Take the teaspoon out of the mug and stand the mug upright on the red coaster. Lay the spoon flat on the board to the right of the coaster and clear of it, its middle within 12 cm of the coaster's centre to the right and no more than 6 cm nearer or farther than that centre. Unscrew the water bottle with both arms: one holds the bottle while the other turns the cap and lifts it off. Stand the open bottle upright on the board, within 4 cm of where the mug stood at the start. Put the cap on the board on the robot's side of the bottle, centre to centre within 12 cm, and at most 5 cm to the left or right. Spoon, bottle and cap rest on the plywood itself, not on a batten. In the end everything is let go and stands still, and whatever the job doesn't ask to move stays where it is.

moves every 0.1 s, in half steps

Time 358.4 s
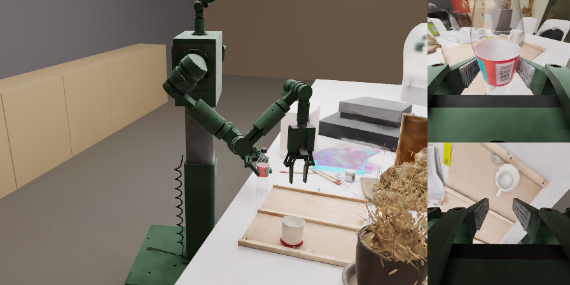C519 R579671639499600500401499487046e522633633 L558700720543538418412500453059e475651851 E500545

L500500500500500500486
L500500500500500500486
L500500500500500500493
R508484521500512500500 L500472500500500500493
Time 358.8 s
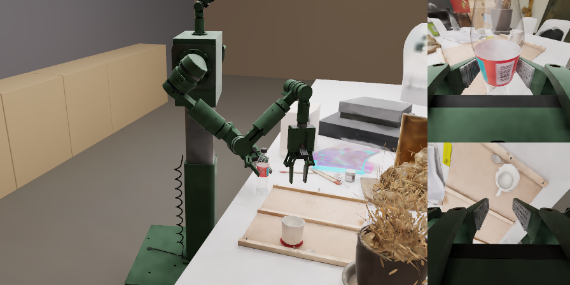C519 R579671639499600500401499487046e522633633 L558700719543537418412500453059e475651851 E500545

R517468544500526500500 L500444500500500500493
R523456562500534500500 L531438476
R524452570500538500500 L561444455
R526454571502538498500 L586462440
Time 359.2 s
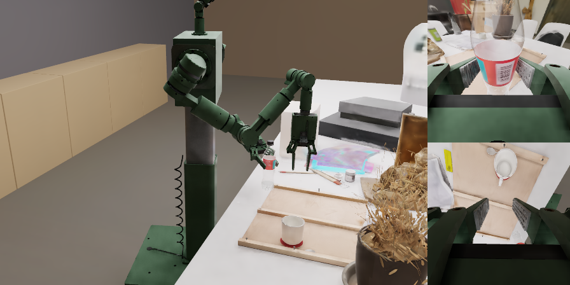C519 R583663650498600500401498513046e529627644 L564689715543538418412500453059e482652848 E500545

R527456573502538498500 L597486432
R527466573500538500500 L603496430
R527474573500538500500 L603500430e590490423
R525484574500536500500 L599512434e584482424
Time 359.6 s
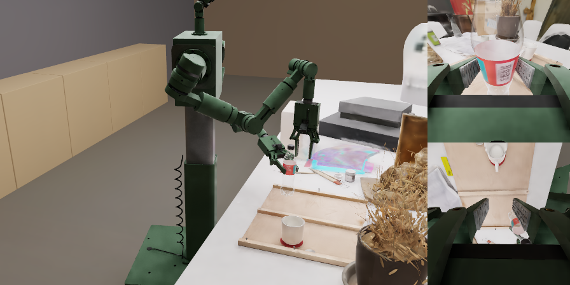C519 R589656668499600501411499545046e534618658 L587689699543538418412500453059e504652832 E500545

R524490572500534500500 L593522435
R524496570500532500500 L571526451
R524502568500530498500 L552522466
R522504566500530498500 L526512483
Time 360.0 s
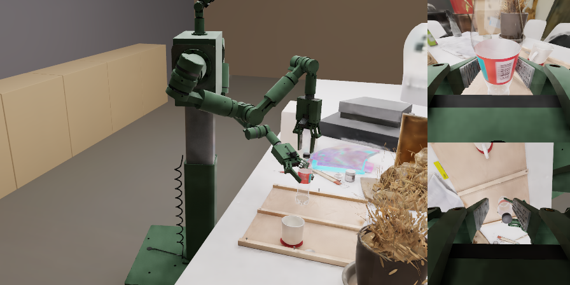C519 R594655682500600501425500566046e536612667 L600695689543538418412500453059e517647821 E500545

R522506566500530500500 L507500495
R521504560500528500500
R518502554500526500500e512470513
R510502531500514500500e510482499
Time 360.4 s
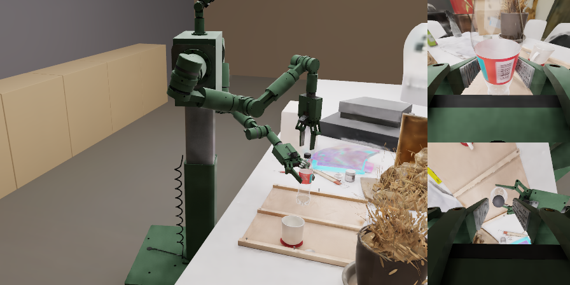C519 R598657694500600501439499579046e537607672 L600695689543538418412500453059e518647820 E500545

R502500504
hold
hold
R504516496
R507534493
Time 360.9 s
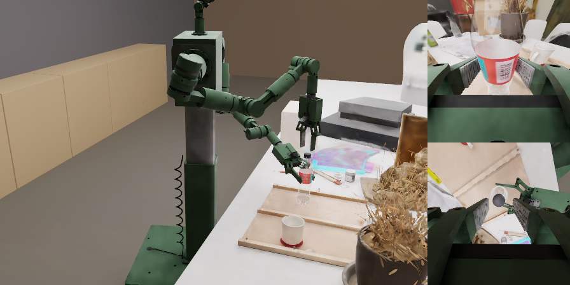C519 R599658694501600501439499579046e537607672 L600695689543538418412500453059e518647820 E500545

R505538495500500500496
R502536498
R500526498500500500495e500510482
R500518498e504506479
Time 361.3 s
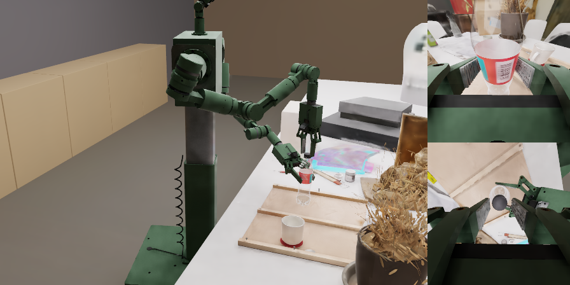C519 R600665694501600501439499579042e536610670 L600695689543538418412500453059e518647820 E500545

R501508494498500500485
R500502498498500500493
R500500500500500500485
R500500500500500500485
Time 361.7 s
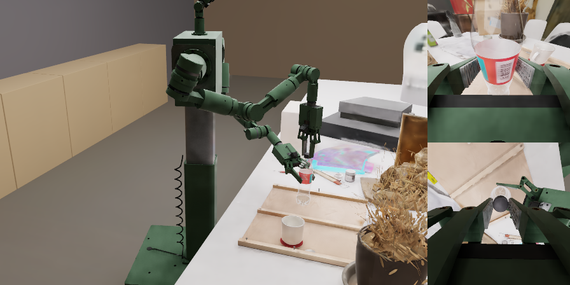C519 R600666694501600501439500579030e536611669 L600695689543538418412500453059e518647820 E500545

R500500500500500500493
R500500500500500500485
R500500500500500500493
R500500500500500500493
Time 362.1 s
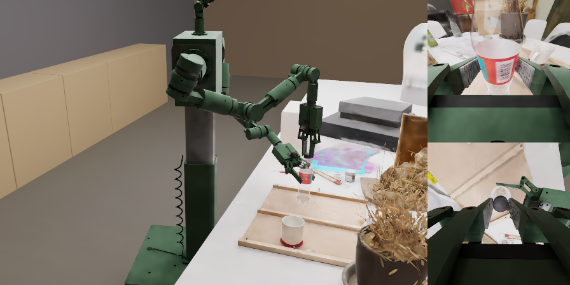C519 R600666694501600501439500579029e536611669 L600695689543538418412500453059e518647820 E500545

R500500500500500500493
hold
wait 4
R500500500500472500490
R500500500500444500490
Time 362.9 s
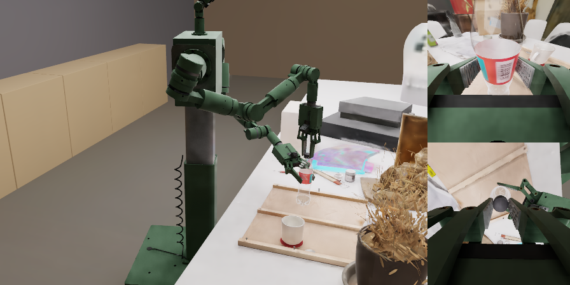C519 R600666694500600501428500569029e536611668 L600695689543538418412500453059e518647820 E500545

R500498498500416500490
R500498498500398500490
R502500498500394500490
R502500498498394500490
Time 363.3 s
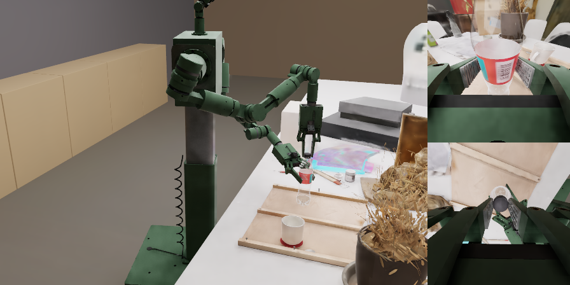C519 R599666695500600501400500498029e538610664 L600695689543538418412500453059e518647820 E500545

R502498498498394500490
R500496498500394500490
R500494498500398500490
R502494498500400500490
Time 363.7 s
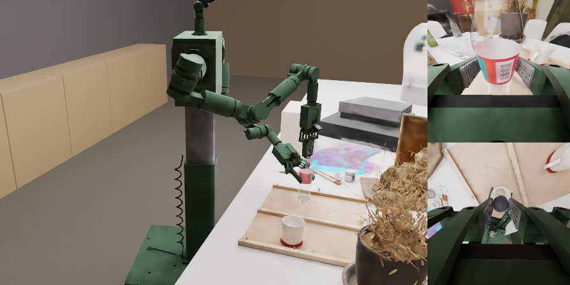C519 R599665695499600500426500433029e540608661 L600695689543538418412500453059e518647820 E500545

R502492498500422500490
R502492496500442498490
R502496498500470498490
hold
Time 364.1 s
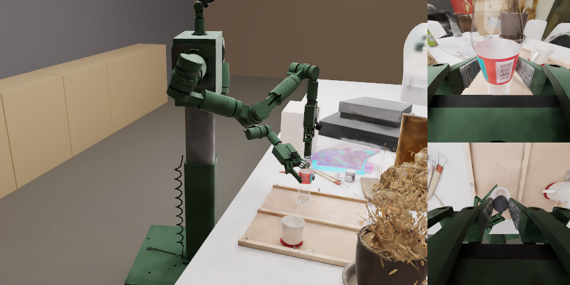C519 R599664695500600500462500407029e541607658 L601695689543538418412500453059e518647820 E500545

hold
hold
R498480500 L500512500
R496460502 L500524500
R462470519 L500522500
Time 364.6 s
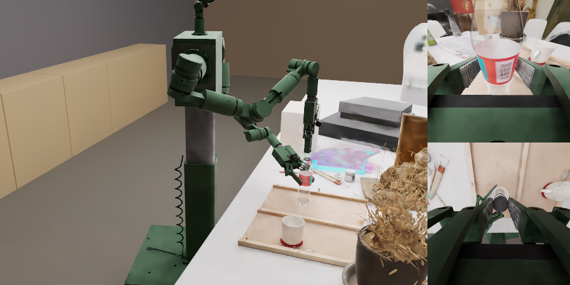C519 R597659695500600500462500408029e541607659 L600698689543537418412500453059e518646819 E500545

R427486533 L500516500
R414498538500500502490 L500508500500500500528
R410504541 L500502500500500500528
R429504532e463540530 L500500500500500500523
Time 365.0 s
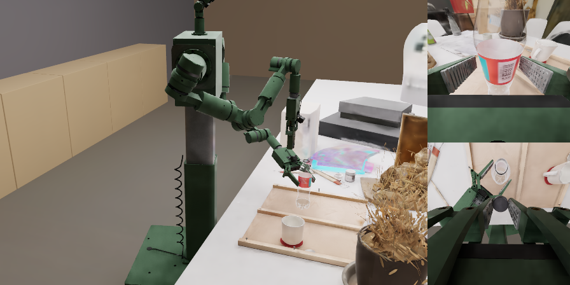C519 R582659702499600499461499408029e535615662 L600699689543537418412500453079e518646819 E500545

R448504524 L500500500500500500507
R474502515 L489496525
R493500505 L476494549
L461494577
